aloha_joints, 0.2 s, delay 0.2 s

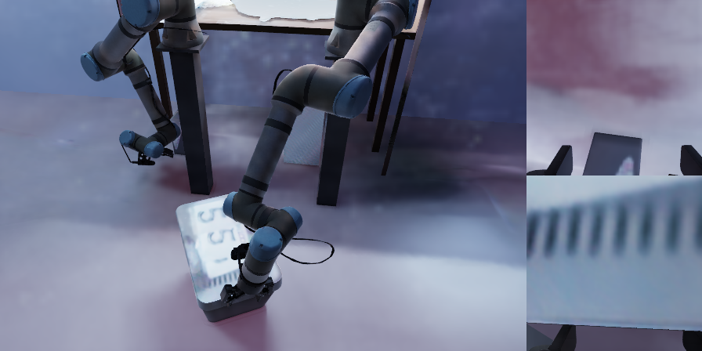R joints 245 18 28 -139 -104 129, -747 -35 232, 8 23 -97, 43 -88 -18, 87. L joints 157 39 75 -207 -133 -109, 148 537 74, 61 -23 -76, 15 97 -18, 88. Camera -1375 -175 1230, 77 10 -63, 13 -99 0
[2.732, 0.689, 1.312, -3.605, -2.314, -1.907, 1.00, 4.276, 0.313, 0.483, -2.423, -1.807, 2.250, 0.99]

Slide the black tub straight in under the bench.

[2.732, 0.689, 1.312, -3.605, -2.314, -1.907, 1.00, 4.179, 0.363, 0.363, -2.326, -1.806, 2.342, 1.00]
